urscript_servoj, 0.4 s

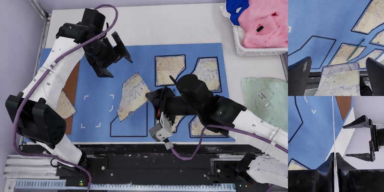R joints 52 75 55 -14 -26 -97, 221 38 212, 10 86 -49, 25 46 85, 2. L joints -15 105 97 -66 11 -47, 360 153 164, 21 -27 -94, 48 -81 34, 88. Camera 4 6 849, 33 7 -94, 3 -100 -7
servoj([0.9004, 1.3027, 0.9531, -0.2432, -0.4594, -1.6909]) # right
rq_move(250) # right
servoj([-0.2577, 1.8243, 1.6966, -1.1479, 0.1973, -0.8242]) # left
rq_move(1) # left

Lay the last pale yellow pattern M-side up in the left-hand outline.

servoj([0.9164, 1.3164, 0.9255, -0.1670, -0.4193, -1.7694]) # right
rq_move(255) # right
rq_move(0) # left
